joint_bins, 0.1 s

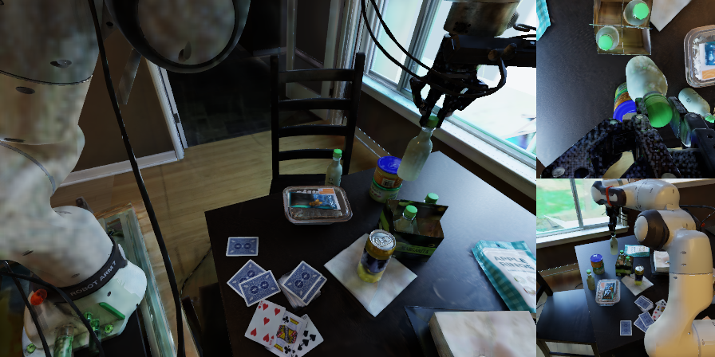R joints -29 38 25 -67 -15 103 -54, 715 -153 344, -1 2 -100, -75 66 2, 25. Camera 161 -405 629, 38 66 -65, 85 -52 -3

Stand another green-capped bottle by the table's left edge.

130 127 128 127 128 129 131 1
